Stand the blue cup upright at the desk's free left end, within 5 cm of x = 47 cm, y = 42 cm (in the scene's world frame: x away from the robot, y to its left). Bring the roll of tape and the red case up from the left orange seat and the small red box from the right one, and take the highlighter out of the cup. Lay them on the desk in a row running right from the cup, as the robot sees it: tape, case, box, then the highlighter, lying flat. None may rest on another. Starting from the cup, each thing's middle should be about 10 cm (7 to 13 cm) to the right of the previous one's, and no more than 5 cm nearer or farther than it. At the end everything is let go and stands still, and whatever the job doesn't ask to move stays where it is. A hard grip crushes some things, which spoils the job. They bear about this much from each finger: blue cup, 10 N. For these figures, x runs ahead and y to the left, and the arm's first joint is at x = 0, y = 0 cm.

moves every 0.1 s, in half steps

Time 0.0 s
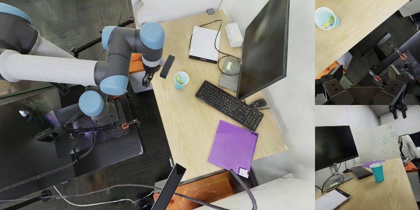C574 R493681334495600499460497408085

R510512500497488493500
R518526498495478487500
R534548497493458475500
R542562496492448470500
R551576497495436462500
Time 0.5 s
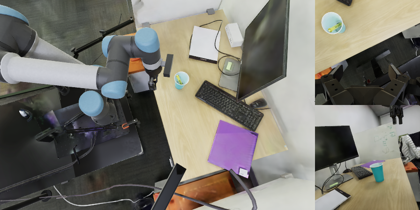C574 R500690334513599496486498401085

R554580497499434460500
R556582498505430459500
R556582498507430459500
R556582498512432459500
R554584497516432460500
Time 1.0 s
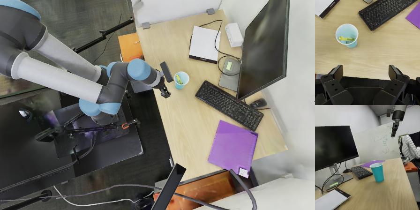C574 R512706333541590513534498406085

R554584499523432465500
R553586501526430467500
R552586503531432470500
R550586501532432472500
R551588504536432477500
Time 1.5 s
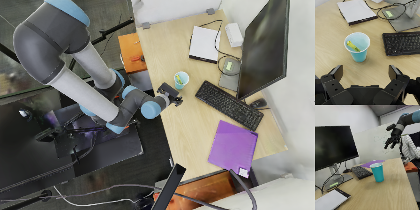C574 R525725333544570555578499438085

R551588507537432479500
R551592511540432485500
R550594513543432488500
R544598524539440493500
R536598535534446497500
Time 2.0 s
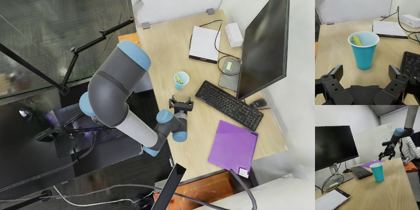C574 R537746335511543590599500487085

R519580543520468499500
R507560542510482500500
R498528528
R498512513
R498502503
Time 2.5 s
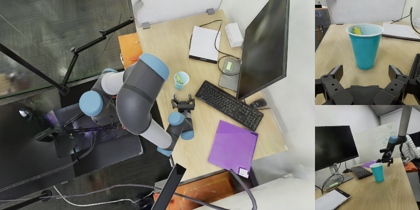C574 R540757342498534594600500502085

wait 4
R498510520
R495522538
R496530558
R496532564
R496524571
